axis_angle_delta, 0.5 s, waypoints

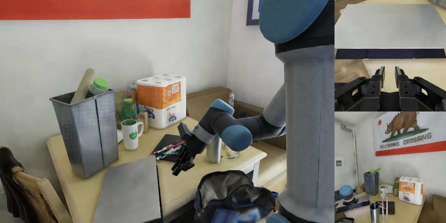R 488 141 113, 25 51 -82, 90 -44 0, 19. Camera -60 508 603, 80 -48 -36, -53 -85 -3

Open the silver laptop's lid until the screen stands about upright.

position: 0.9 1.7 -3.5; rotation: -0.74 -0.67 0.08 0.3; gripper: 0.0
